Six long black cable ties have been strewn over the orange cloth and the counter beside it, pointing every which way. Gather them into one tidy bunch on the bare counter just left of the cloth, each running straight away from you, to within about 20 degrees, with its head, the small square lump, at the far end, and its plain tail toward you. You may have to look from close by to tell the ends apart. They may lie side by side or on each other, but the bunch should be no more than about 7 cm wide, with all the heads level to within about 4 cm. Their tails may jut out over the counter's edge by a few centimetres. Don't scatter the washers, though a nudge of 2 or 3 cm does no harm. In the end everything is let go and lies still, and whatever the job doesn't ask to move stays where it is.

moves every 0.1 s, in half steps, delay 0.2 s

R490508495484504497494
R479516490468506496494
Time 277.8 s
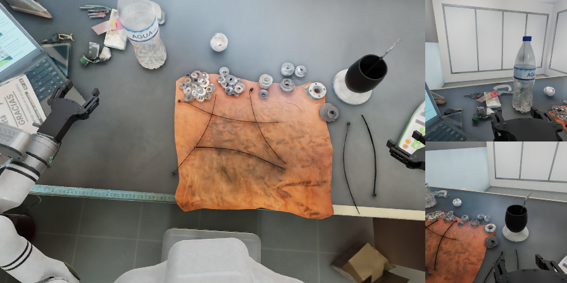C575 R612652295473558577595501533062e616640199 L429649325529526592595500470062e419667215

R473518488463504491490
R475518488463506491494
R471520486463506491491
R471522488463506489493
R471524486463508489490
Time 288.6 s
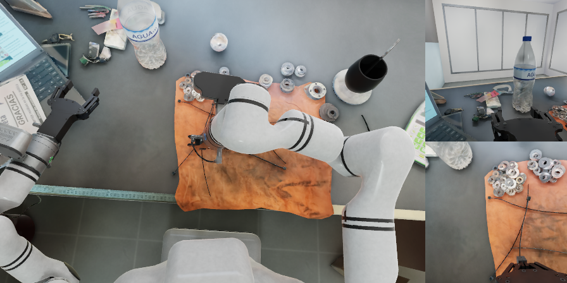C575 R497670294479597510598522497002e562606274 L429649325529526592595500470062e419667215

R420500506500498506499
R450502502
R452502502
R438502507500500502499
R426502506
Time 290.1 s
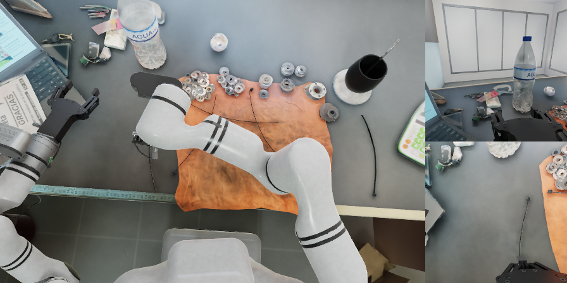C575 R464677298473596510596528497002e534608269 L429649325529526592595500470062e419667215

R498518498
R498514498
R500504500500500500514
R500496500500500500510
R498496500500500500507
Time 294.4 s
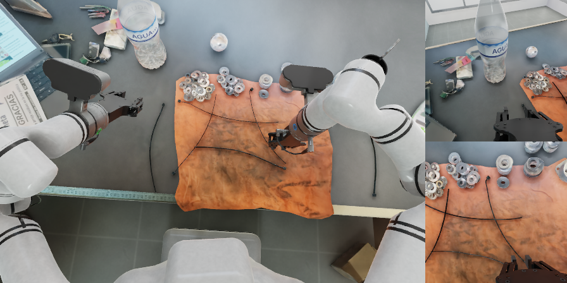C575 R547673295490599499599510498021e594609265 L456655320518579559593504465039e409628260

R554502496498504496500 L524494498488502507500
R552500496498504496500 L530496496488502505493
R564500497498500496500e530480476 L537506489482502507493
R580502498496502494500e534476469 L551506484481504507495e544448529
R554500500 L537502489486504505500e521452514
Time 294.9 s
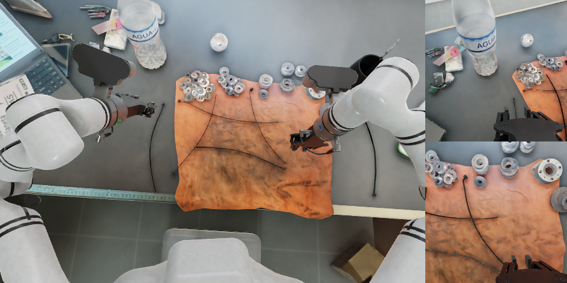C575 R561673294492600496600508498021e601608261 L464657318514588545593505463035e415617268

R552500498498504496500 L534498493488504505500
R566500497 L541504489482502507500
R580502496498504494500 L557510482479504508500
R556500498498504494500 L541506487486504505500e539470513
R552500498 L543508483486506505494e539470509
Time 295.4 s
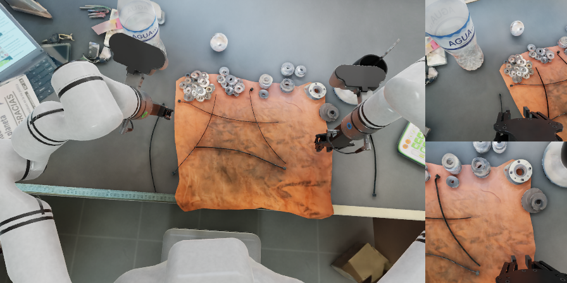C575 R577673294495600494600505498021e606605255 L474659315509595531591504460032e425608273

R566502497498500496500 L549510482482504505494
R576502496498504494500 L561512479480504505500
R576502496496504494500e511482483 L560520475479504508500
R578502494496502494500e509482485 L560526475479506508500
R554498498 L547522480484504505500
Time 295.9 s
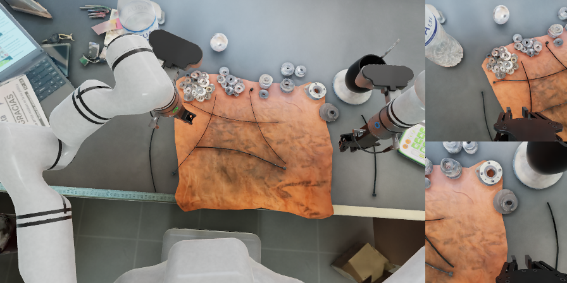C575 R592673293498600492600501498021e610603251 L486662310505599516590503456027e440603276

R546500499500502496500 L537524483488502503500e544492499
R546504499 L529528488488502503500e538494497
R538504497498504496500 L523520492492502503500
R530506498 L518520495494502502500
R526506498 L514522495
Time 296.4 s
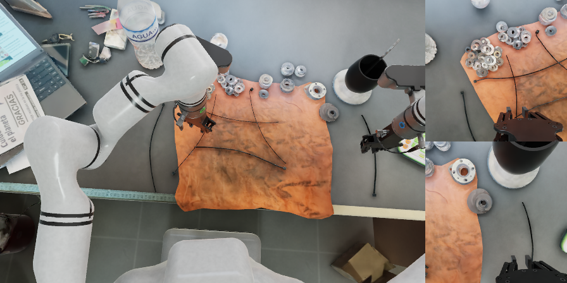C575 R605673293501600491600499498021e611601249 L495668306501600503588501453027e453602277

R520506499500500496500 L508520497
R518508497 L504516498
R516508497 L500516500
R518508497 L500516500
R514510499 L500516500
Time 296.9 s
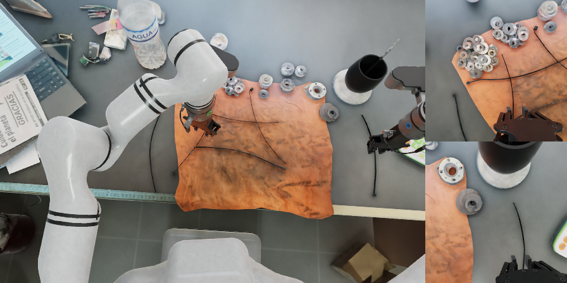C575 R609675293502599490600497498021e611602249 L498673305500600501588500452027e456603277

R512514499 L500516500
R508516497 L500516500
R506512496 L500510500
R504506498 L500504498
R502502498
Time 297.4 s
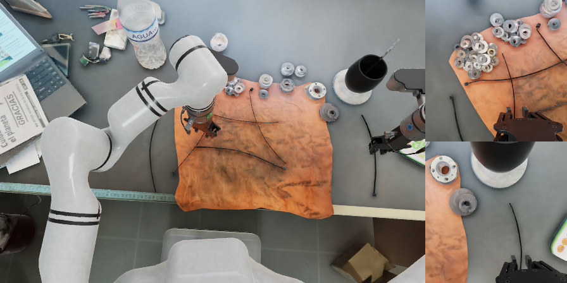C575 R611677293503600490600497498021e612602249 L498676305500600501588500452027e456605277

R504502498
R504502498
hold
L502516500
L504530498
L502532496498500500485
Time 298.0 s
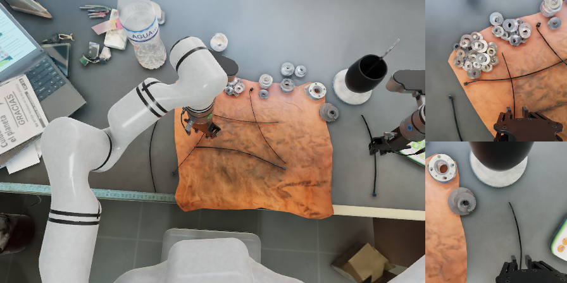C575 R611677293503599490600497498021e612603248 L498677305500600501588500453027e455606277

L502526498498500500485
L500518500500500500486
L500512500500500500494
L500504500500500500490
L500502500500500500493
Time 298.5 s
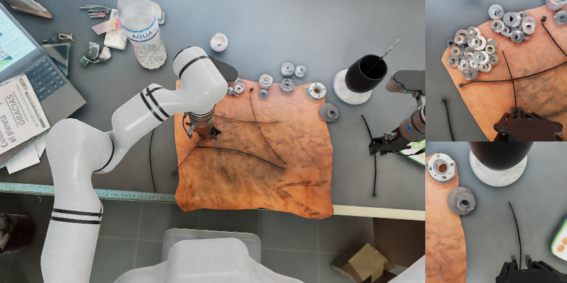C575 R612677292503599490600497498021e612603248 L498683305500600500588500453009e455609277

hold
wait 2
L502484500
L500466500
L500440500
L500424502
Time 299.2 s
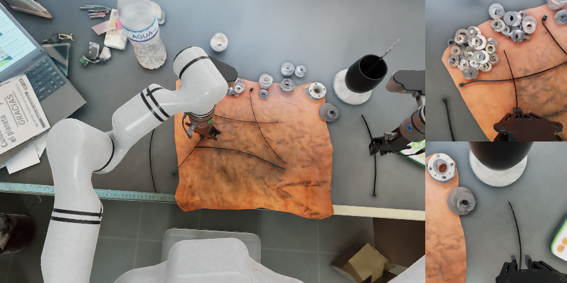C575 R612677292503599490600497498021e612603248 L498681305500600500588500453003e455609277

L502448502
L502480502
hold
hold
hold
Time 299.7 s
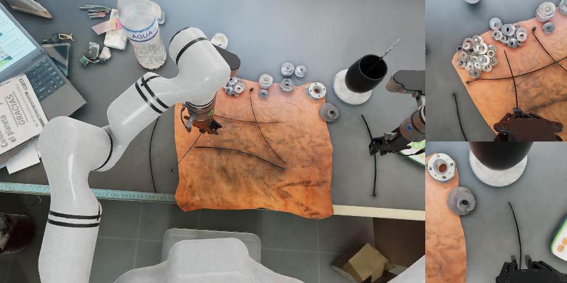C575 R612677292503599490600497498021e612603248 L498671305500600501588500453003e457602276

L500498498498548500498
L500498498498594500498
L500498500500604500498
L500500500500606500498
L500500502500606500498
L502498502500606498498
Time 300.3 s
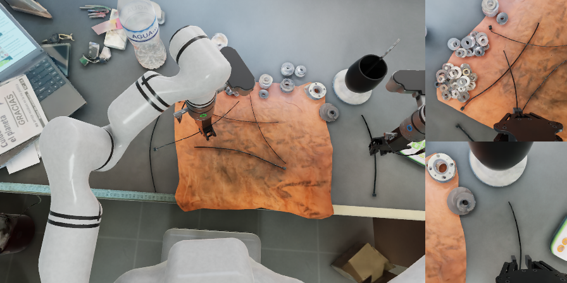C575 R612677292503599490600497498021e612603248 L498671305500600500540500408003e458602276

L502498500500606498498
L500498502500604500498
L500500502500606500498
L502500502500606500498
L482500495500570500498
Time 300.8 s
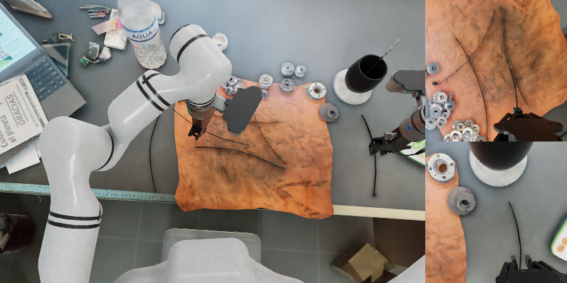C575 R612677292503599490600497498021e612603248 L498671305500600500443499418003e457601276

L463500491500534500498
L439500487500528500498
L429500485500532498498
L423500486500534500498
L423500486500534500498
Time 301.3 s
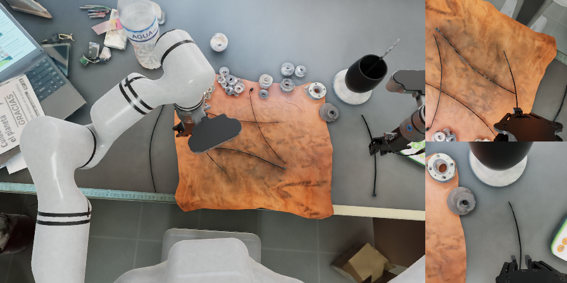C575 R612677292503599490600497498021e612603248 L490671303500600500409500459003e449602277

L427502483500534500498
L425504484500532500498
L431514485500530500498e428500479
L441520488500524500498e438500481
L457518493502516500498
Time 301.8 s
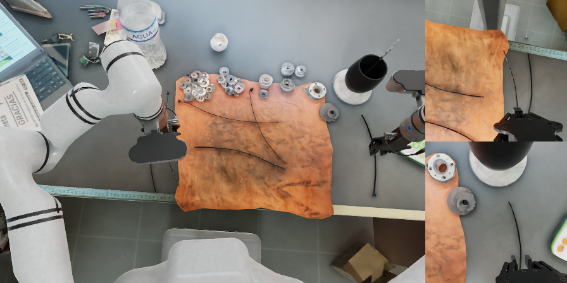C575 R612677292503599490600497498021e612603248 L473672298500600500400500490003e431604275

L474522496502510500498
L486524497500506500498
L490524499500504500498
L492520499
L496512498
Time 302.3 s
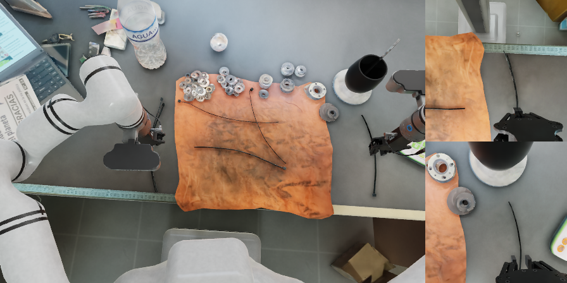C575 R612677292503599490600497498021e612603248 L465677297500600500400500502003e422606272

L498512500
L500514500
L500516498
L500516500
L500508500500502500514
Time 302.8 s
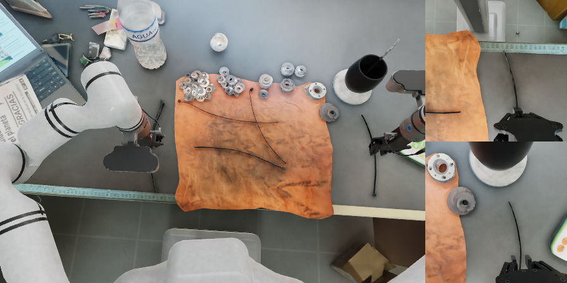C575 R612677292503599490600497498021e612603248 L464680297500600500400500503003e421608271

L500500500500502500509
L500498500500500500506
hold
hold
hold
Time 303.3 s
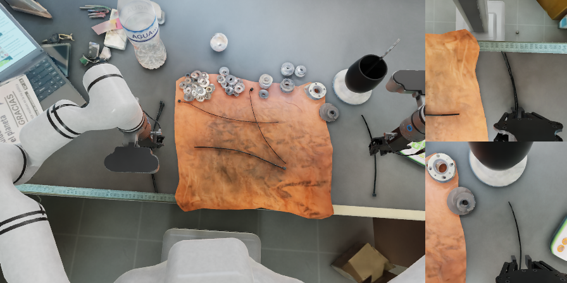C575 R612677292503599490600497498021e612603248 L464682297500600500400500504011e421609271

L508478499
L514458501
L541460509506494498500
L561472511508488497500
L565482509506492498500
L567490511506492498505
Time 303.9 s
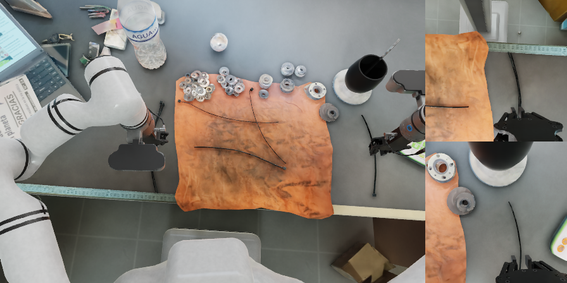C575 R612677292503599490600497498021e612603248 L469675297500600502400500499011e425605273

L571498513508490497505
L579500510508490495500
L551500506504496498500
L551500506504496498500
L561502510506490498500
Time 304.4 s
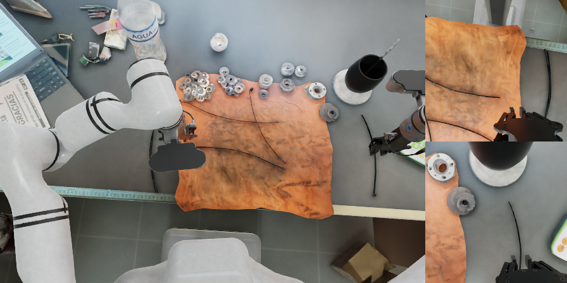C575 R612677292503599490600497498021e612603248 L485673300502600507401503490016e437604276

L579500510508490495500
L551500506506494498500
L551500506504494498505
L559502510506490498505
L577502510508490495500
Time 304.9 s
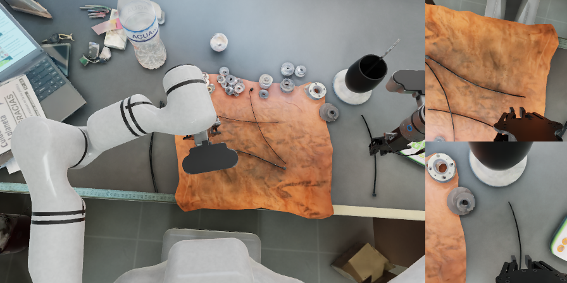C575 R612677292503599490600497498021e612603248 L499673302504599512402506483016e448603277

L550502504504494498500
L550500504504494498500
L561500510506490498500
L571502509506490496500
L571502509506490496500
